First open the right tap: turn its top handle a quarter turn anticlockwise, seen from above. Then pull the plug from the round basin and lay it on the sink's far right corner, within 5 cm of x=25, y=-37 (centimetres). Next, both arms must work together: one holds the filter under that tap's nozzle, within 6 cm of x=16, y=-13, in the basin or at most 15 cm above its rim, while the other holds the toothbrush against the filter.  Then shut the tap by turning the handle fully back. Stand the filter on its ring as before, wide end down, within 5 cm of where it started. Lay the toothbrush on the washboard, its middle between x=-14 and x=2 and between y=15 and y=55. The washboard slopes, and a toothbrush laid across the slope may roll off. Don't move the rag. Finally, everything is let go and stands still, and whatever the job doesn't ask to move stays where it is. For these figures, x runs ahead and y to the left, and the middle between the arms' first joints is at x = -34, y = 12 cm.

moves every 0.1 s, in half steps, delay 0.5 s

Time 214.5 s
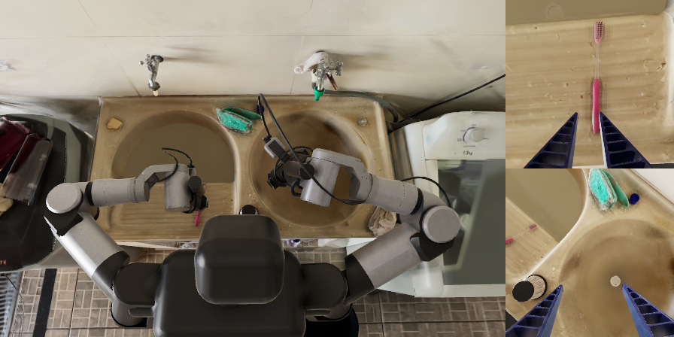C573 R516732323469585542573493568078e594676270 L443775294500600503600501498030e382697281

R531464546512504507500 L498486504
R539458554513506509500 L496484504
R526472534508504507500 L496488504
R528472536508506507500 L498488504
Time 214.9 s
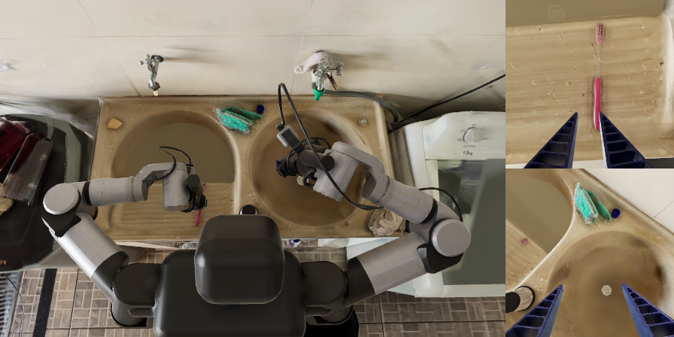C573 R522725331466580550576492565078e598675264 L443773295500600503600501497030e381696281

R531466544512504507500 L496484504
R539458552515506509500 L496482506
R526472534508504507500 L498488504
R528472536508504507500 L498490504
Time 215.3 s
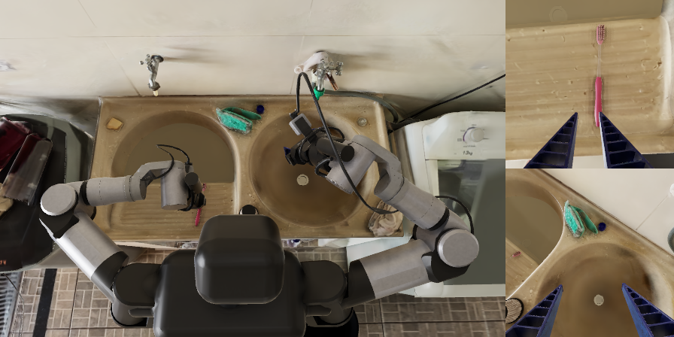C573 R528719340463574556578492562078e600673259 L442770295500600503600501497030e381694280

R531464544513504509500 L496486504e496480496
R539458552513506509500 L496484506e496476496
R526472534508504506500 L496490504
R526472536508504507500 L496490502
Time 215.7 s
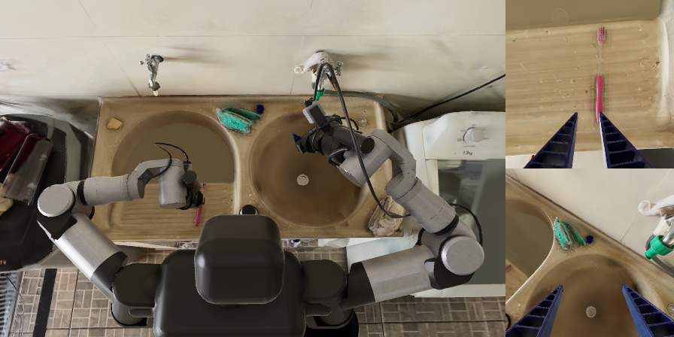C573 R534712348461567563580491559078e601672256 L442768295500600503600500497030e380692280

R531464544513504509500 L496486504
R539458552515506511500 L496484506
R524472535508504507500 L498488506
R524474537508504506500e499518514 L496486504
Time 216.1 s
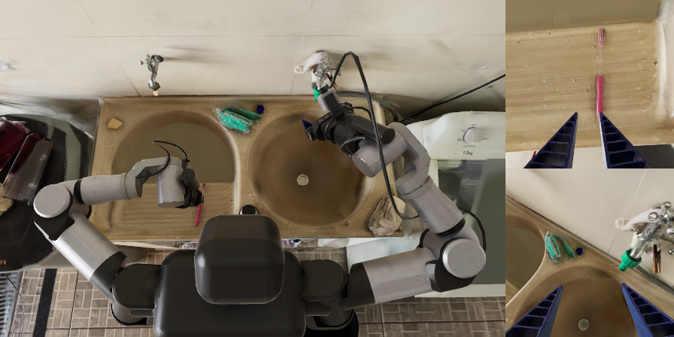C573 R540706356459560569582491557078e601672255 L441766296500600503600501497030e380690280

R529464546512504507500 L496482504
R533466546511506509500 L496484506
R521476547508504507500 L496482506
R511482551508502507500 L494478506
